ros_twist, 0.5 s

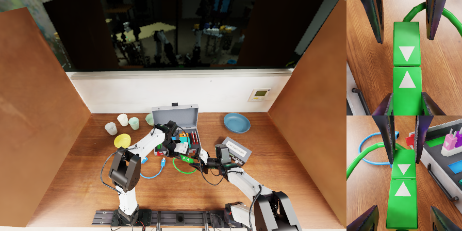R 255 -73 127, 29 85 -44, 94 -33 -3, 44. L 279 -5 137, -20 -52 -83, -93 36 0, 24. Camera -75 20 878, 68 2 -74, 1 -100 -2

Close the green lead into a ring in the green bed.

right_twist: {linear: {x: -0.006, y: -0.017, z: 0.007}, angular: {x: -0.01, y: 0.00, z: 0.00}}
right_gripper: {position: 0.045}
left_twist: {linear: {x: 0.054, y: 0.054, z: 0.004}, angular: {x: -0.02, y: -0.03, z: 0.80}}
left_gripper: {position: 0.000}
